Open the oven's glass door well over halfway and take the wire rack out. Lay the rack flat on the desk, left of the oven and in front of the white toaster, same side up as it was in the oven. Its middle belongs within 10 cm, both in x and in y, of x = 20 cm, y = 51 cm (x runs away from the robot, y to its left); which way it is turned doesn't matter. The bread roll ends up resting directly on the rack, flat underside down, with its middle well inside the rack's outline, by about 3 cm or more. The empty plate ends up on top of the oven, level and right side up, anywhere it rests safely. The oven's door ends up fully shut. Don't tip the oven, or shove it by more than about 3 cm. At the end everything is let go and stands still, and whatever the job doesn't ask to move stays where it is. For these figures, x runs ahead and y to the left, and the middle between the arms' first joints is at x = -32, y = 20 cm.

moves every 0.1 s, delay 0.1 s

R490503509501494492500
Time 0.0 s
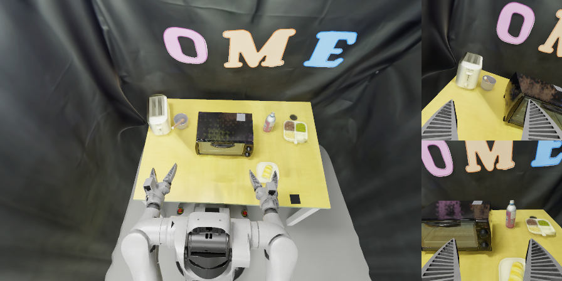C560 R563787372500538592600501499119e538745212 L436787378506537593594468507119e442745214

R479506519502488484500
R469509527504484478500
R466510531505482475500
R464510532506481474500
R465509532506482474500
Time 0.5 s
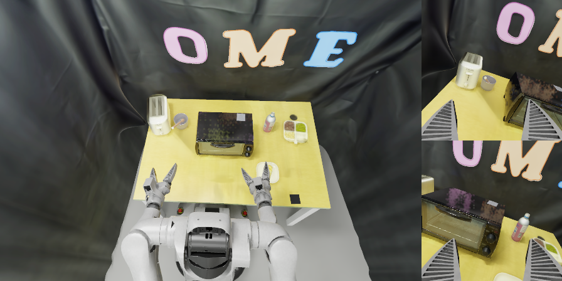C560 R549792384490536593590463524119e556757220 L436787378506537593594468507119e442745214

R465510531506483474492
R466510531506483473492
R466511530505483472483
R467512529505484471487
R468511529506485471476
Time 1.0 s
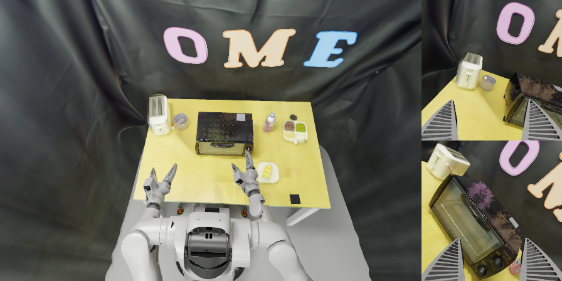C560 R531799398480537591552426542096e577770240 L436787378506537593594468507119e442745214

R470511529505486471483
R471510529505487471472
R473508531506487471482
R477506529505488476478
R481504525504490480489
